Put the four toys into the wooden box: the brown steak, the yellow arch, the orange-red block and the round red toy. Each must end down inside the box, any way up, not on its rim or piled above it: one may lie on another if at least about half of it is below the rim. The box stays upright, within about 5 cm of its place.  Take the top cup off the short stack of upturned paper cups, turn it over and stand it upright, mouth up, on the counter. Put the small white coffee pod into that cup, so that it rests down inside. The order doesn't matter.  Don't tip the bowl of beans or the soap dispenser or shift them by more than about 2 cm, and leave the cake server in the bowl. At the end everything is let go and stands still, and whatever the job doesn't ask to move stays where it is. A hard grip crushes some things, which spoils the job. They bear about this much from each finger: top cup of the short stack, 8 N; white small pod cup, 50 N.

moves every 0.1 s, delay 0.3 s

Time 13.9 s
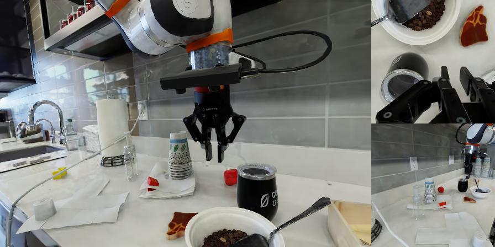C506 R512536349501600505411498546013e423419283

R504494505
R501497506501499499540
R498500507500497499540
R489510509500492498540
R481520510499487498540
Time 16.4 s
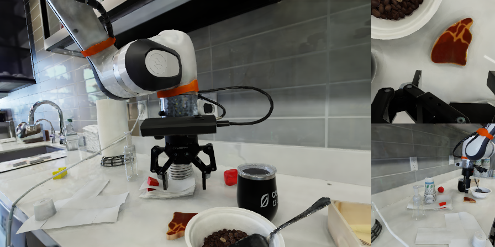C506 R496555354501600501401501511083e427420288

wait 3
R497503498
R495507496
R494520495499500501500
R493531495
R495538496
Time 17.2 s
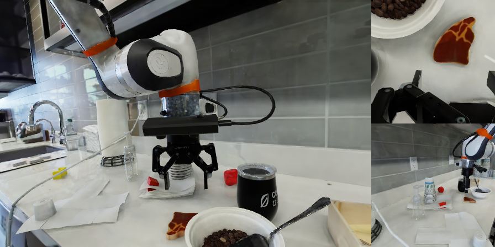C506 R496555355501600501401501511083e428420289

R496540497
R497535498
R498530499
R498523500
R497517501
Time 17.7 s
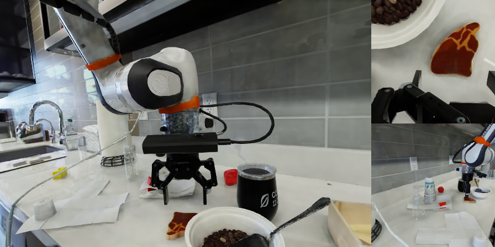C506 R495565353500600499401500510083e432421294

R497510501
R497505502
R497502502
R497500502
R497500502
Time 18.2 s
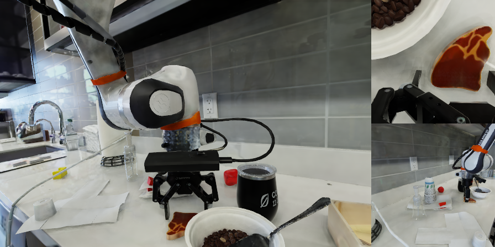C506 R495573353500600498400500509083e437423300

R497500502
R497500501
R497500500
R497500499
R497500499
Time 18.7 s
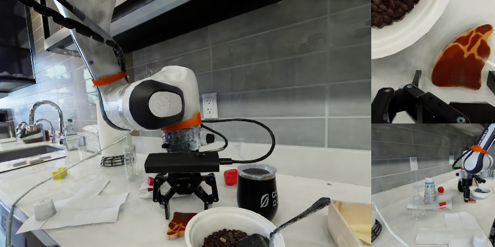C506 R495573353500600499401500510083e437423301

R498499500
hold
hold
hold
hold
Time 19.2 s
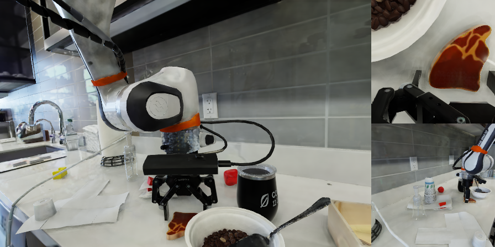C506 R495573353500600500401500511083e437423301

hold
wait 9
R500500499499500500460
R500500499499500500460
R500500499499500500460
R500500499499500500460
